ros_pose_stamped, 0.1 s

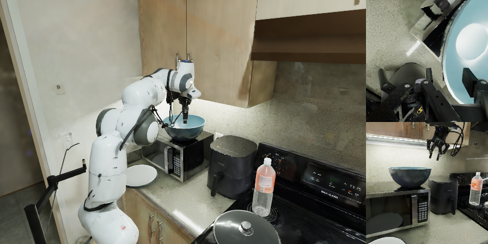R 630 196 473, 18 17 -97, 72 64 25, 45. Camera -232 -530 858, 71 61 -33, 65 -76 0
pose: {position: {x: 0.6297, y: 0.1955, z: 0.4732}, orientation: {x: 0.406, y: 0.905, z: 0.117, w: 0.049}}
gripper: {position: 0.0446}

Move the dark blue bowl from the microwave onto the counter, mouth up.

pose: {position: {x: 0.6340, y: 0.1978, z: 0.4589}, orientation: {x: 0.405, y: 0.905, z: 0.119, w: 0.051}}
gripper: {position: 0.0443}
